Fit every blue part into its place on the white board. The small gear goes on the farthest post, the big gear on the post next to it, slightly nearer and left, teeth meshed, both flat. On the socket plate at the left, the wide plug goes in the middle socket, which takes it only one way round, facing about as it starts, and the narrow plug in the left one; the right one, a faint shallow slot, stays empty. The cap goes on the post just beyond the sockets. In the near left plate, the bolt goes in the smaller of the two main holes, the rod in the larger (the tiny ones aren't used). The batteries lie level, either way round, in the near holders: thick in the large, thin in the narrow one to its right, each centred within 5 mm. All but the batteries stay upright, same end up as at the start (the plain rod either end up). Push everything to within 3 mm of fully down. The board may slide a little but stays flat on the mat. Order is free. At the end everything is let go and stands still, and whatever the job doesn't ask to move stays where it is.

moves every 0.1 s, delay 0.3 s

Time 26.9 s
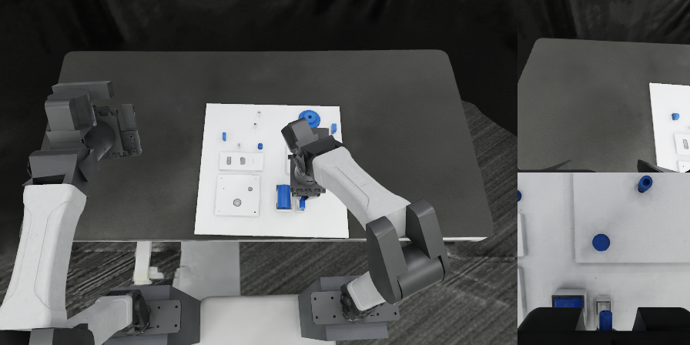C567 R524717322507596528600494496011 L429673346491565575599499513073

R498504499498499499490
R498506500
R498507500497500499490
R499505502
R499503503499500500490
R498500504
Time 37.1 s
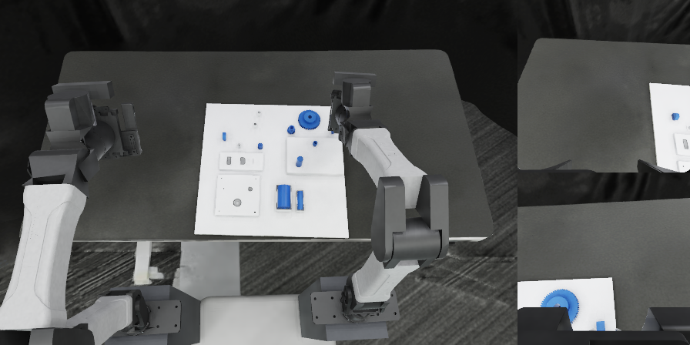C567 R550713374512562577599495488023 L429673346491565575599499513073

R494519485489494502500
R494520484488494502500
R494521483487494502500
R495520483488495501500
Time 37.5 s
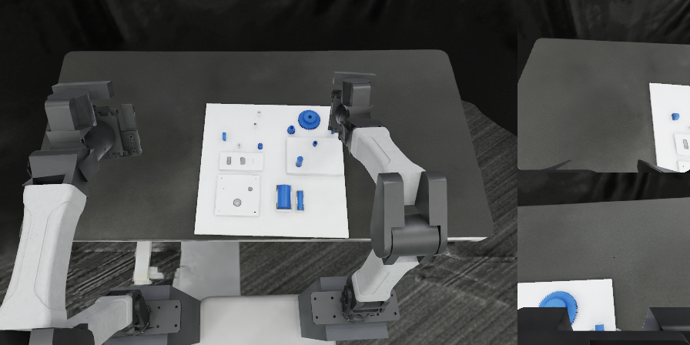C567 R551713376512562578599495488023 L429673346491565575599499513073

R496518483489496501500
R498514483490498500500
R500510486492499500500
R501507490494500500500
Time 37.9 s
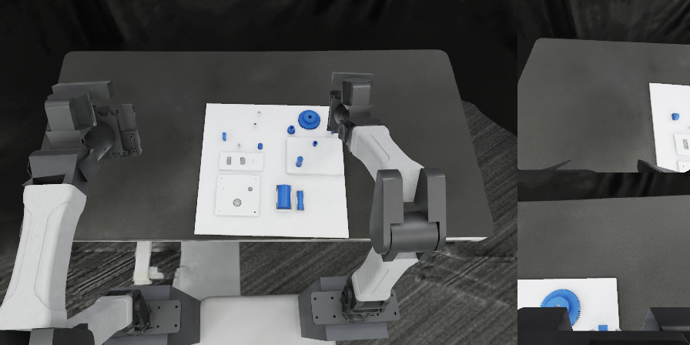C567 R550715375508564576600496492023 L429673346491565575599499513073

R501504494497500500500
R501501498
hold
hold
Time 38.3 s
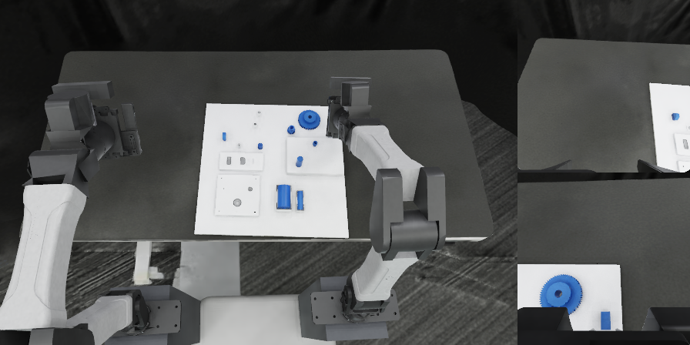C567 R549718371507570571600497494023 L429673346491565575599499513073

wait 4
R501504505500501500500
R501507508499501500500
R501509511
R501508510499500500500
R500506508
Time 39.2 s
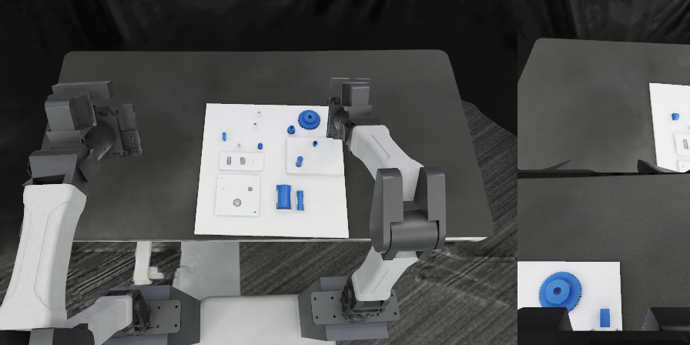C567 R549719371507571571600497494023 L429673346491565575599499513073

R500504508499500500500
R499504509
R499505509
R500505505
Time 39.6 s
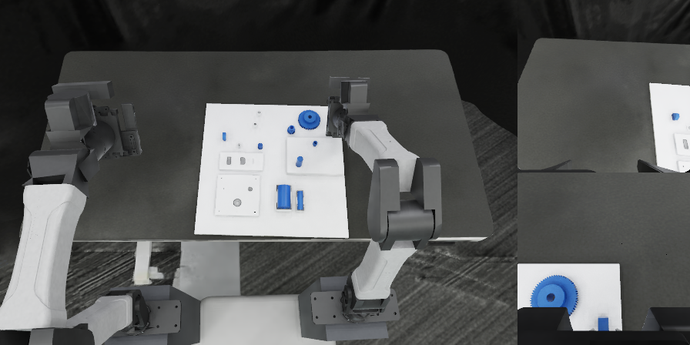C567 R550722373507572569600496494023 L429673346491565575599499513073

R500504502
R500502501
hold
hold
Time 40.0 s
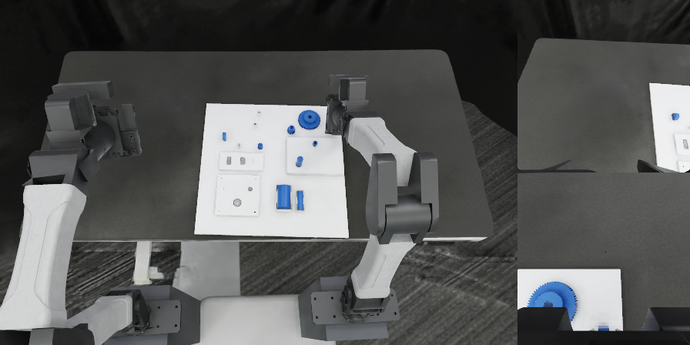C567 R550723376507572569600496494023 L429673346491565575599499513073

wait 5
R499500501500500500477
R500500501500500500477
R500500501500500500490
R500500500500500500491
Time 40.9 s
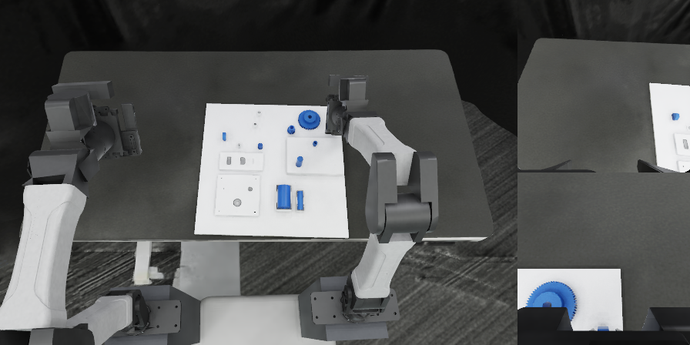C567 R550723376507573568600496494017 L429673346491565575599499513073

R500500500500500500491
R500500500500500500491
R500483499
R500466499
R487466493
R474470485499500499491
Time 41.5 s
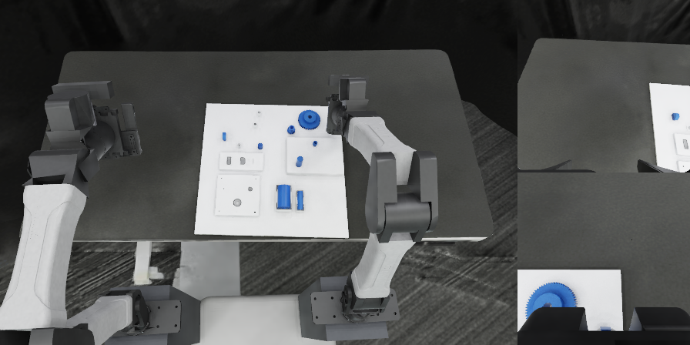C567 R550723376507573568600496494009 L429673346491565575599499513073

R464479476
R456486473497501498491
R457490473497503498491
R475492478498505498491
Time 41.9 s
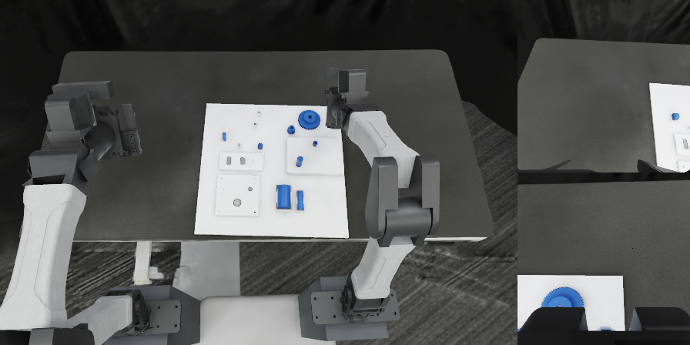C567 R546716376506572569600496495009 L429673346491565575599499513073

R478492478498505498491
R476490478499505498491
R469489476499505498491
R474489480500504499491
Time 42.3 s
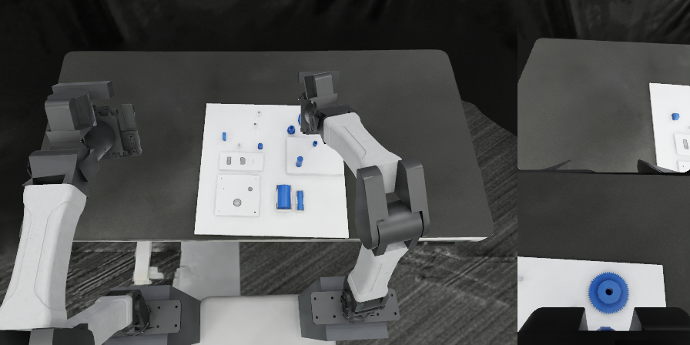C567 R531716371505574567600494499009 L429673346491565575599499513073

R473488481500504499491
R473487482501505498491
R468486481501506498491
R474488485501505499491
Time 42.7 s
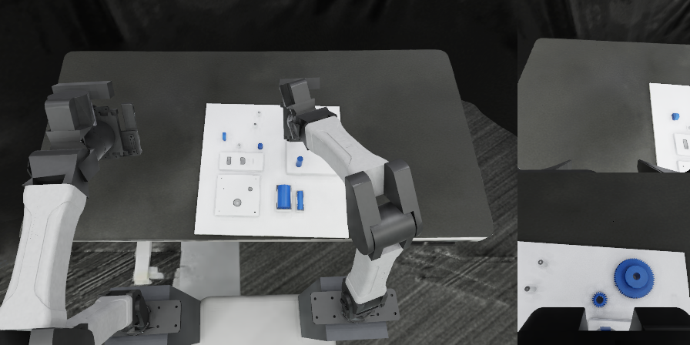C567 R521716365506576564600492500009 L429673346491565575599499513073

R473493483500505499491
R474498482499505498491
R470502479498505496491
R476504482498504497491
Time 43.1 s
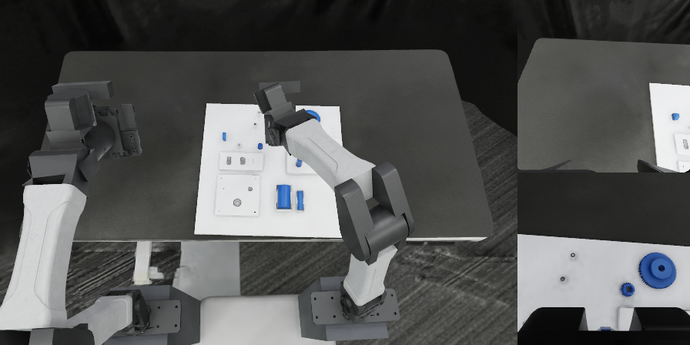C567 R510713361507576565600491500009 L429673346491565575599499513073

R477506481497504497491
R482507483498505497491
R482506486498505496491
R482505486499504497491
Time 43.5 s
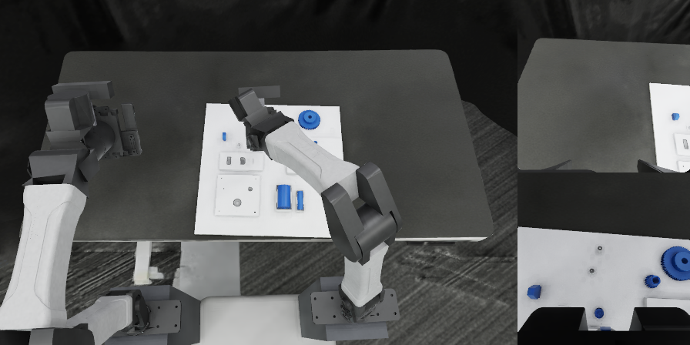C567 R499713357508576565600490500009 L429673346491565575599499513073

R485504486499504497491
R493503490499504497491
R497504493500504498491
R498506494500504498491
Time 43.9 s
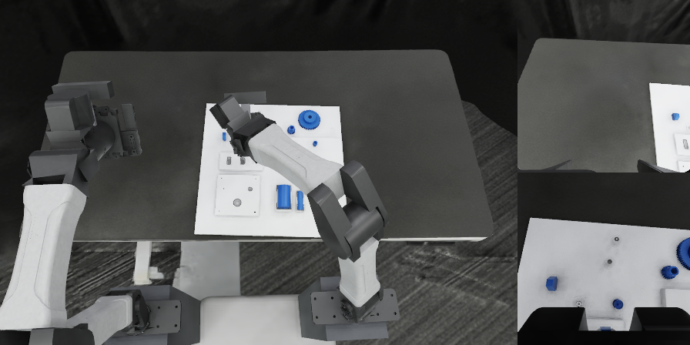C567 R492715354510577563599489499009 L429673346491565575599499513073

R497507493500503498491
R495508492500503498491
R494508492
R495507493
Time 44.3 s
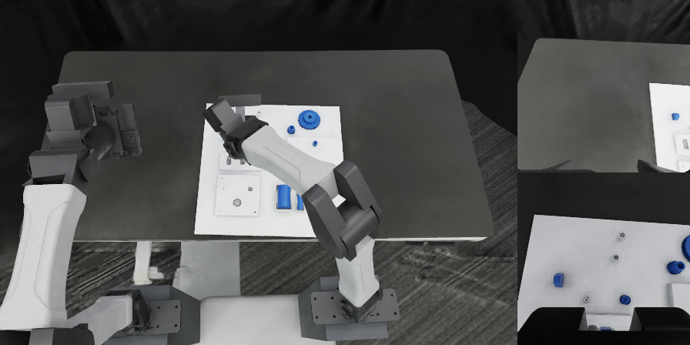C567 R490716353511577563599488497009 L429673346491565575599499513073

R496505495
R498502497
R500501498
hold
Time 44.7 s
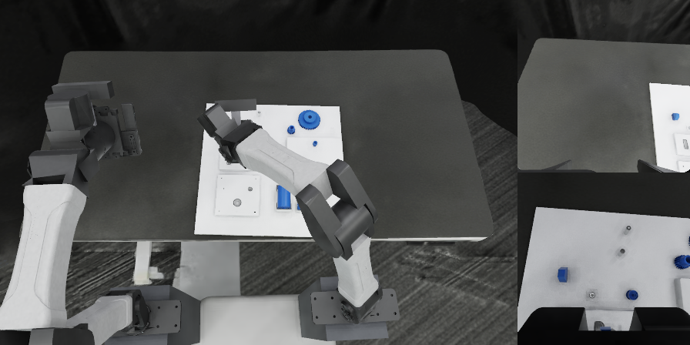C567 R488718351512577562599487497009 L429673346491565575599499513073

hold
hold
hold
hold
